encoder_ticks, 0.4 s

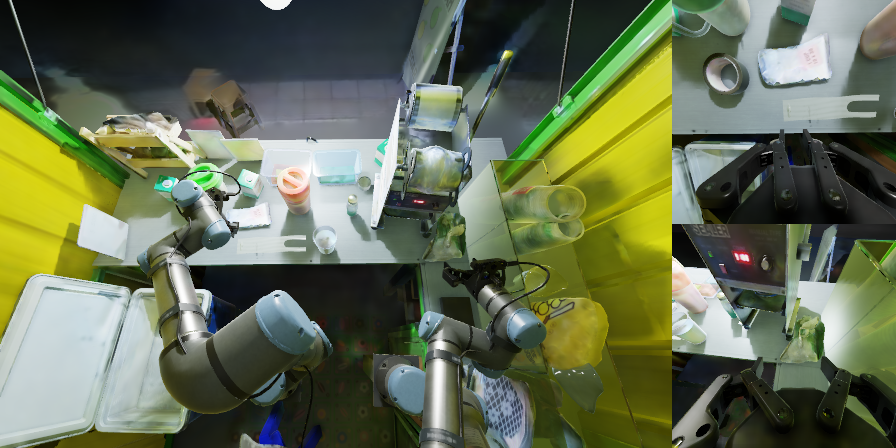R joints -108 -64 -145 -19 110 -21, 366 -370 243, 69 12 -71, 17 -98 0, 88. L joints -50 -95 -110 -64 90 37, 459 422 162, 0 0 -100, 5 -100 0, 30. Camera 118 4 1117, 38 2 -92, 5 -100 -1
816,1314,402,1827,3295,1805,88,1484,963,791,1318,3076,2465,30

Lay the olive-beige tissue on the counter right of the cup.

801,1230,401,1933,3326,1797,88,1484,963,791,1318,3076,2465,30
